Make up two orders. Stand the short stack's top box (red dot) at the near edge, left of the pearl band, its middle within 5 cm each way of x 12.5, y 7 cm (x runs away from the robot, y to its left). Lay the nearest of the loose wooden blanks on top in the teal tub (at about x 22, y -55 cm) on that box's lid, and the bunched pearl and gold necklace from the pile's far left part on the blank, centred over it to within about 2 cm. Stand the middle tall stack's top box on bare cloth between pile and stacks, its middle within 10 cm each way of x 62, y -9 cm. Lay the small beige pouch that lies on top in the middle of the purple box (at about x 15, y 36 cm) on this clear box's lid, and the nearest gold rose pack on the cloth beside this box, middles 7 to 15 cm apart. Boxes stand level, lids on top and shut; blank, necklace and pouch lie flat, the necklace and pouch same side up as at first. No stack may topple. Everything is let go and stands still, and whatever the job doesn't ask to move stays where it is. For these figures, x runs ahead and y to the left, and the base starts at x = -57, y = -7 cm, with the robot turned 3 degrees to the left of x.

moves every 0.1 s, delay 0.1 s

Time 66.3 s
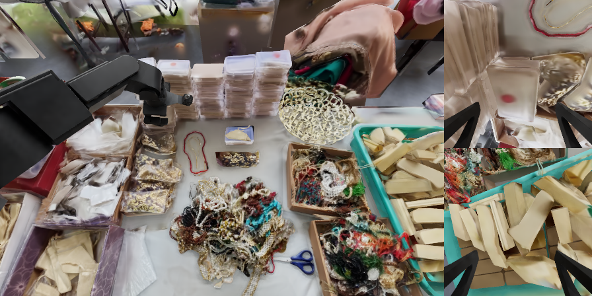C560 R650606293470594483521524595090e645523246 L449627355487596525500525403089e410554289

R519501487492490497500 L493495503
R512502491495495497500 L493495503
R501501499 L493495503
R497501503 L493495503
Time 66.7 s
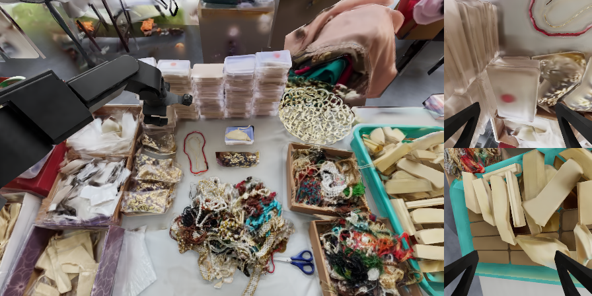C560 R656606289476593474514530594090e644519251 L449627356487596525500526403089e410553289

R498501502 L494496501
R497501502 L496498500
R497500502
R498500502
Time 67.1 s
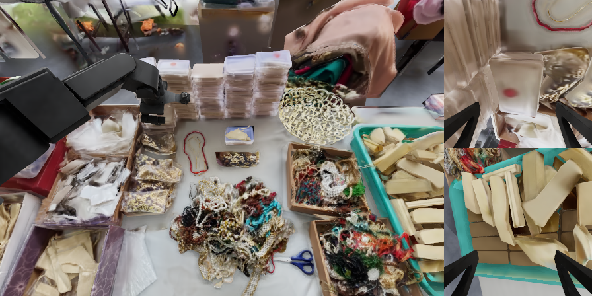C560 R655607289476593474514530594090e644519251 L447626356486596525501526403089e409553289

hold
hold
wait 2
L500506501499501500500
L500513503498502500500
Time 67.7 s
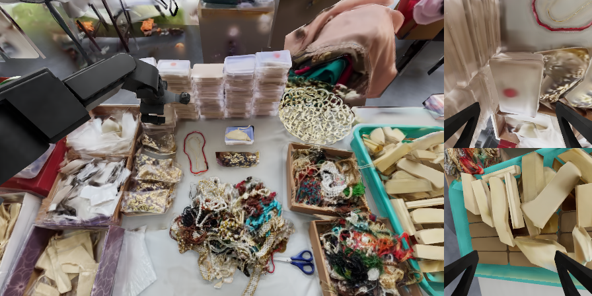C560 R655607289476593474514530594090e644519252 L447627356487596525500526403089e410553289

L498517504
L504516504
L509510503
L507509503
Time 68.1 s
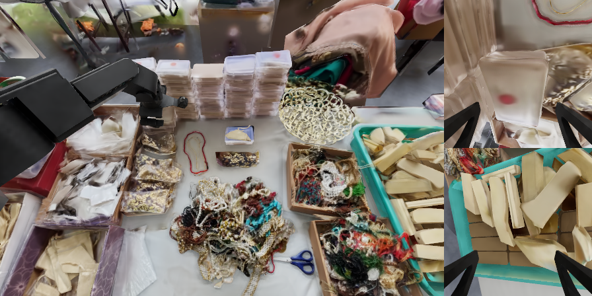C560 R655607289476593474514530594090e644519252 L445632357486596524499524403089e412553291

L505509503
L505509502
L506506501
L507507501
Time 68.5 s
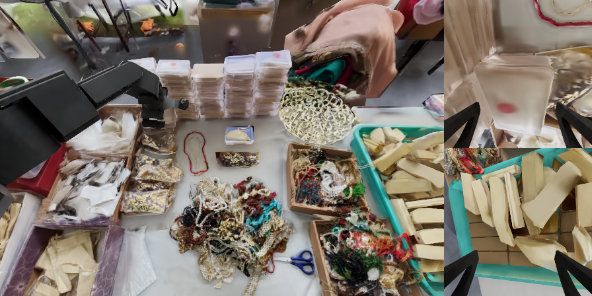C560 R655607289476593474514530594090e644519252 L444635358485596524500524403089e414554292

L506508502
L507510501
L507507501
L506504500
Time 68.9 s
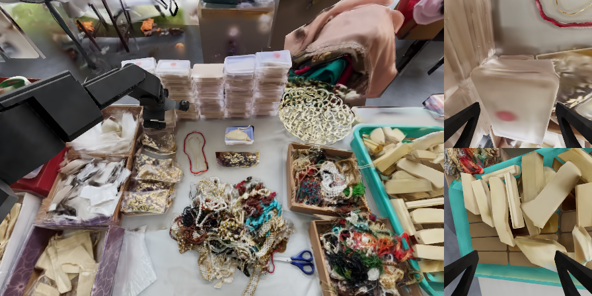C560 R655607289476593474514530594090e644519252 L444637359486596524500524403089e415554292

L506502500
L506501500
L506501500
L506501500
L505501499
L503501499
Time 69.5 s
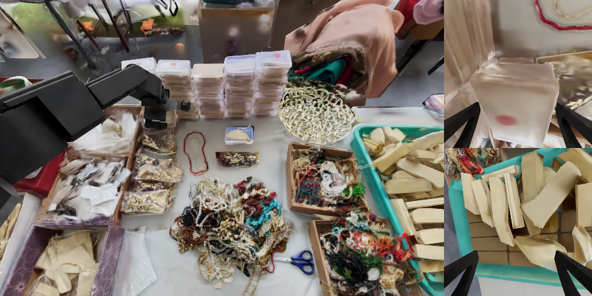C560 R655607289476593474514530594090e644519252 L446638359486596524499524403089e416554293

hold
hold
L500502501
L500504501
L499504500500500500460
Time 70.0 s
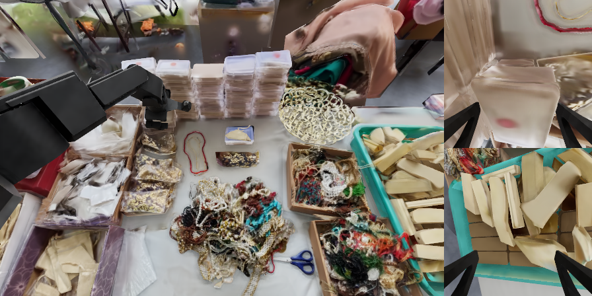C560 R655607289476593474514530594090e644519252 L446638359486596524499524403089e416554293

L499502500500500500460
L499500500500499500460
L499500499500499500460
L499500499499500500460
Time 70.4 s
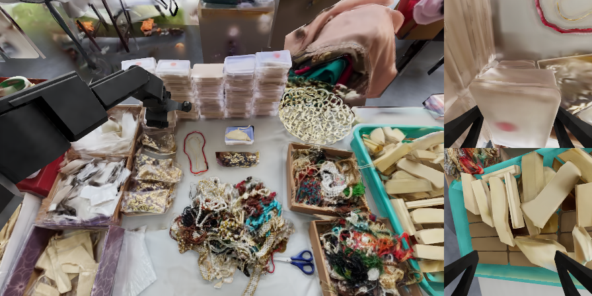C560 R655607289476593474514530594090e644519252 L446639359486596525499525403077e417554293

L500494497
L499488495
L501481493
L503477491
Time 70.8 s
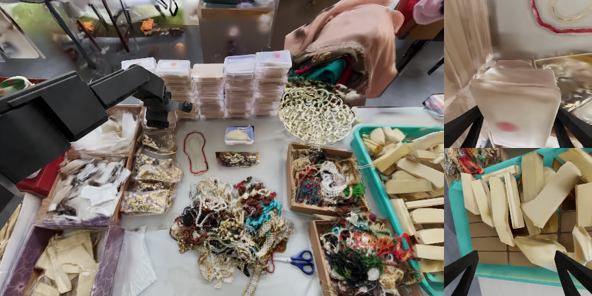C560 R655607289476593474514530594090e644519252 L447635357485596523499523403077e414555291

L504476484
L510476476
L516477475501502498490
L516477478502502498490
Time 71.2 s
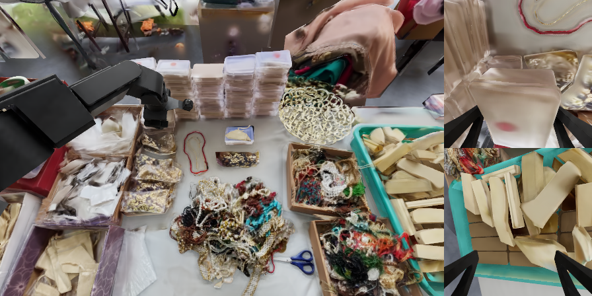C560 R655607289476593474514530594090e644519252 L451627349485596522500522403077e409555287

L513479483502502498490
L509482485
L503488491
L499493496
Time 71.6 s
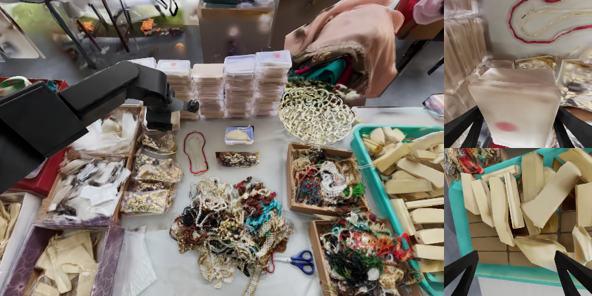C560 R655607289476593474514530594090e644519252 L455623345486596523498523403077e407556285

L496496498
L496496498
L496497498
L497497499
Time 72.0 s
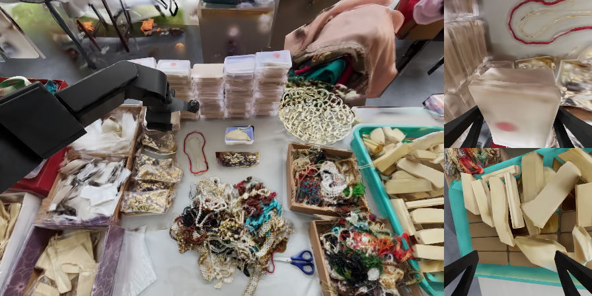C560 R655607289476593474514530594090e644519252 L454622344486596524498524403077e406556285

L499498499
hold
hold
hold
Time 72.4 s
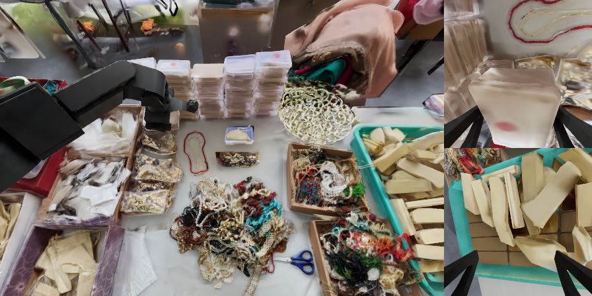C560 R655607289476593474514530594090e644519251 L454622344487596524499524403077e405556283

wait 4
B496500500
B492502500
B487503500
B483504500
B482505500
B481506500
B481506500
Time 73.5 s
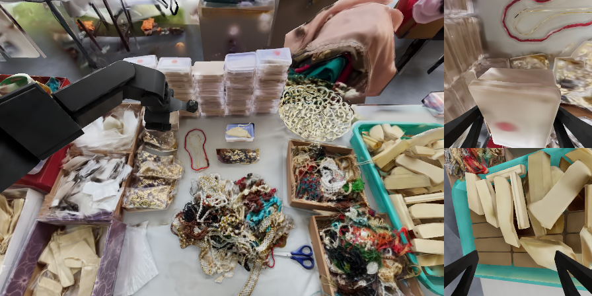C560 R653609291476593474513530594090e642521253 L452624345487596524499524403077e403558285

B481506500
B481506500
B481506500
B481506500
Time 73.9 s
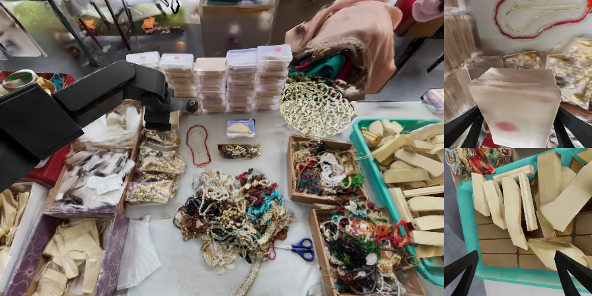C560 R653610293476593474512530595090e642522256 L452625346486596524500524403077e403559285

B481506500
B481506500
B481506500
B481506500
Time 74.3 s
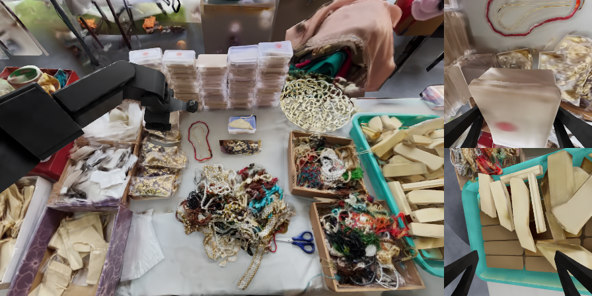C560 R652610290475593474514530594090e641522252 L452625345487596524498524403077e402559286

B481506500
B481506500
B481506500
B480506500
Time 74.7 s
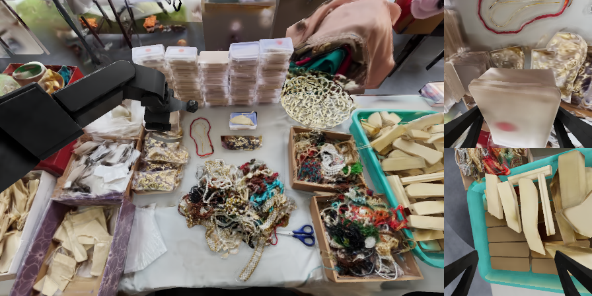C560 R655609293476593474513530594090e643522255 L453625347486596524499524403077e405559286

B480506500
B480506500
B481506500
B481506500
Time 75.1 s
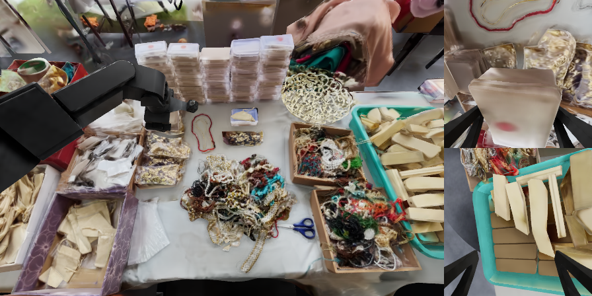C560 R653604289475593474514530594090e642516252 L453619346487596524498524403077e403553286

B481506500
B481507500
B481507500
B481507500
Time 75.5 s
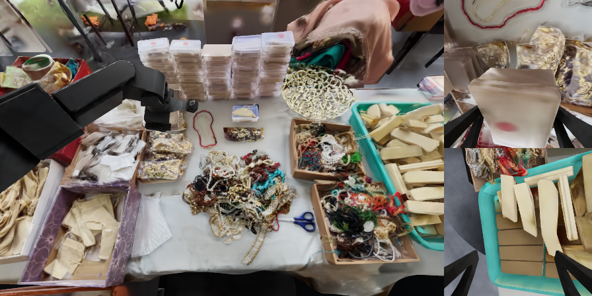C560 R651609292476593474514530594090e639521254 L450624347487596524499524403077e401558286

B481506500
B481506500
B481506500
B481506499
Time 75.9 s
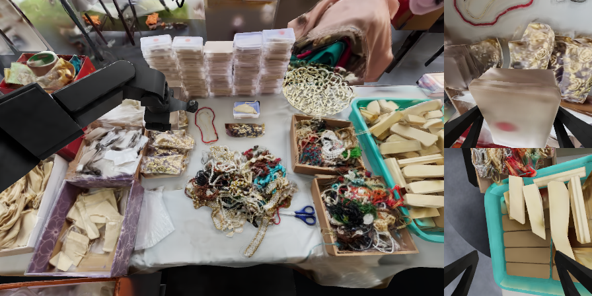C560 R652612293475593474514530594090e640524255 L451627348487596524498524403077e402561289

B481506500
B480506500
B480506500
B480506500
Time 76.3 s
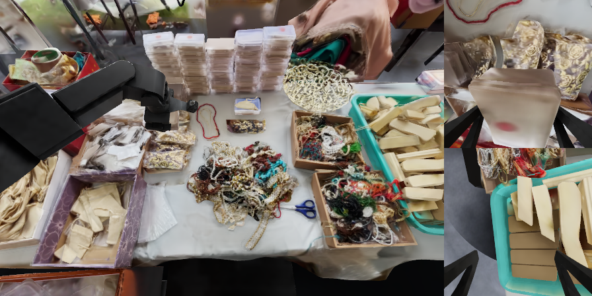C560 R653609291475593474514530594090e642521253 L452624346487596524498524403077e403558286

B481506500
B481506500
B486505500
B490503500
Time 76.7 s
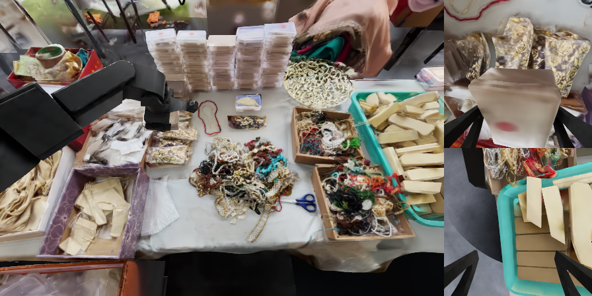C559 R654607294476593474513530595090e643519257 L453622348486596524499524403077e405556288

B495502500
hold
hold
hold
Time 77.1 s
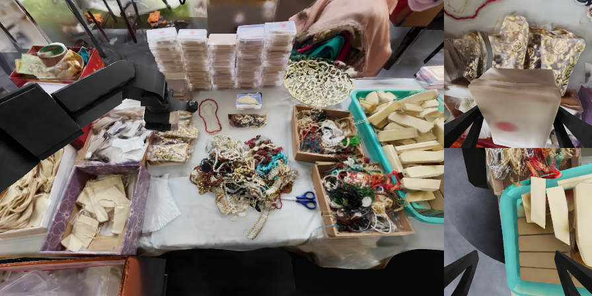C560 R653608293476593474513530594090e642520255 L452623347486596524499524403077e403559286

L506502486500495500490
L511504473500490500490
L521509454499489499490
L525508447500487499490
L529506443500487498490e498518482
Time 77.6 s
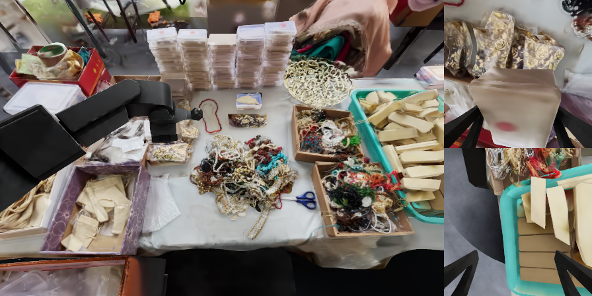C560 R653608293476593474513530594090e642520255 L457627330479596519524524406077e402564281

L530505443500486498490e499498500
L527504443500488500490
L525503444500489501490
L526502445501489500490
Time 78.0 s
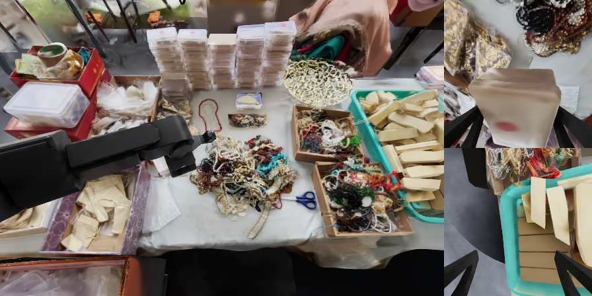C560 R653608293476593474513530594090e642520255 L466630309476596513547523415077e405565283

L528503445500489500490
L533506443499490499490e551495537
L535505447500492499490e560503533
L527514457500496500490
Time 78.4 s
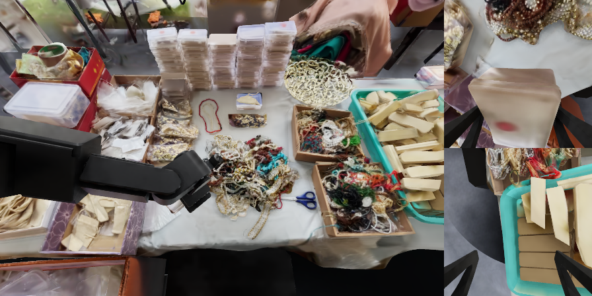C560 R653608293476593474513530594090e642520255 L475634285472596507567524429077e418564292

L521523467499498499490
L511531478
L505535488e520517495
L504532497e521510499
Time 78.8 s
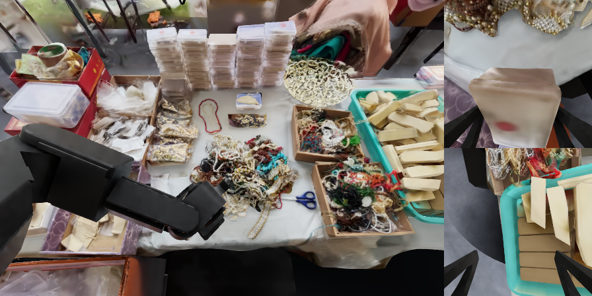C560 R653608293476593474513530594090e642520255 L479646275474597503569521431077e428572292

L507528503504501502490
L505524503
L502523498
L503517502
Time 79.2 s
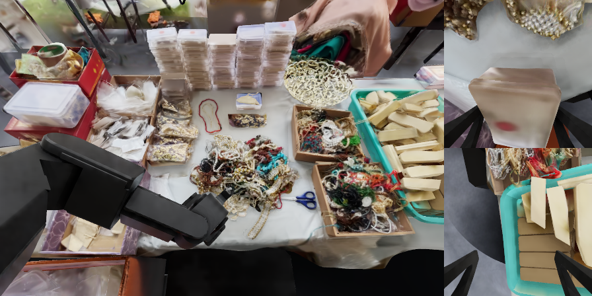C560 R653608293476593474513530594090e642520255 L479654275473596505569523431077e431575290

L504513506
L505508504
L505504503
L505501503
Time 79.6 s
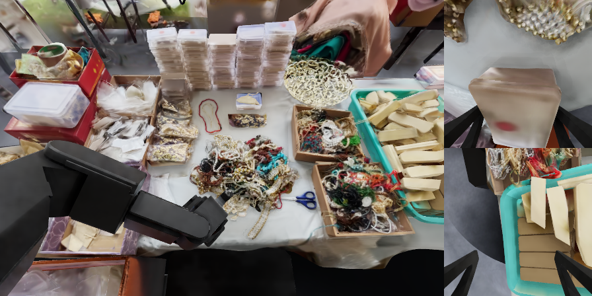C560 R653608293476593474513530594090e642520255 L479657275472596505569524431077e431577289

L505501503
L505501503
L505501503
L504500502
L502500502
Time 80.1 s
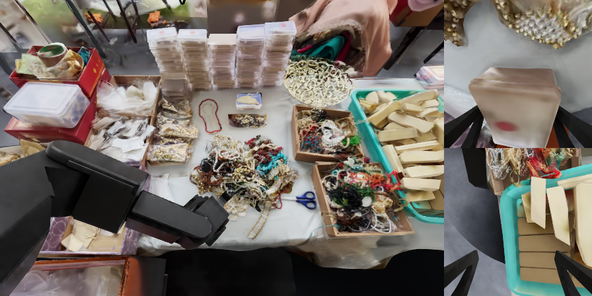C560 R653608293476593474513530594090e642520255 L480657276472596506569524431077e432577289

hold
hold
hold
R498501500500507499510 L501499500500501500518
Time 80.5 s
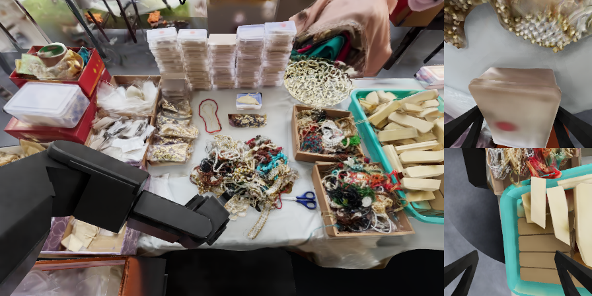C560 R653608293476593474513530594090e642521255 L480657276472596506569524431077e432577289

R496503501501513498510 L500499500500501500518
R495507500502517498506 L500485500500500500516
R495508500503519498500 L499471500
R503505499503520496500 L501454503501502493500
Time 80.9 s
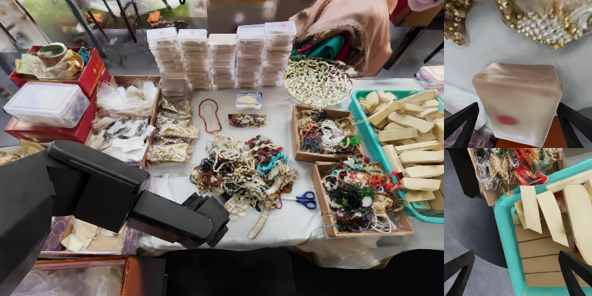C560 R647610296473595483533526591099e643524251 L480654276471596505570525432092e430575290

R506506494501522496500 L499446505502502487500
R512506486499521494500 L485447503503502481500
R507506484498519495500 L478450505504503477500
R497507485498517497500 L462457504503508479500
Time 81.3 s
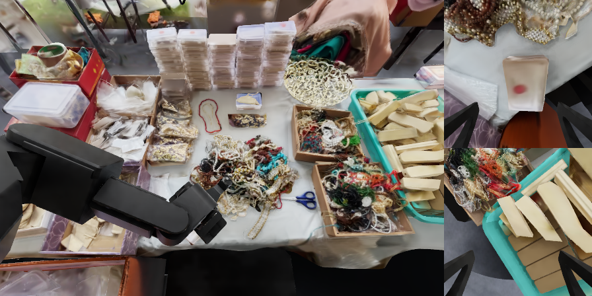C560 R649612299474597497563519575099e644523245 L478636278496599511570511429092e414563288

R492508489500516497500 L452462506504514482500
R491508488500516498500 L440466510505514486500
R490506488499516498500 L438468513506514488500
R491506489499516498500 L440471514507514489500
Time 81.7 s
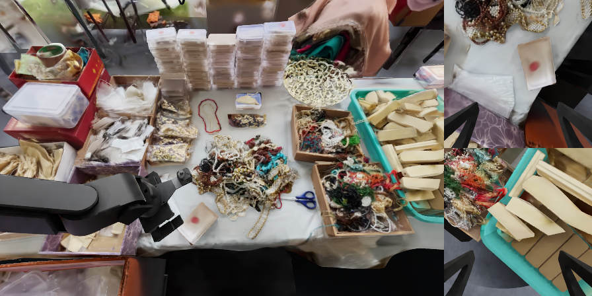C560 R647615300480598509585513551099e646519240 L459621280531594512546496411092e381538268

R488506490500515499500 L439475514507513490500
R489507489500516498500 L438481516506511493500
R489506490500516498500 L440484516506510494500
R487506490500516498500 L449486516506508494500
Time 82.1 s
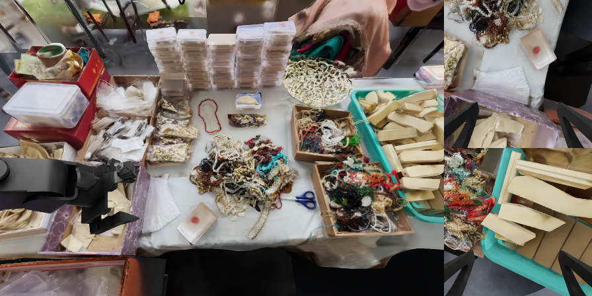C560 R645617300486598515595509530099e646517237 L443613282548587509525496403092e369520252

R487506491501516499500 L453487515505505496500
R486506490500516499500 L462488513504505497500
R489506490500517498500 L468490512504504497500
R487506491501515499500 L479494509503501499500
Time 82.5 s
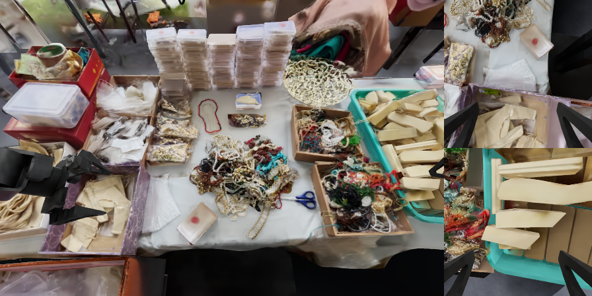C560 R643619301496597522600504502099e646516236 L430609285557582506513498401092e367515244

R488507490500515499500 L487497506502498502500
R489508491500515499500 L494497502
R487509493500513500500 L495497501
R486511493499511500500 L495497501
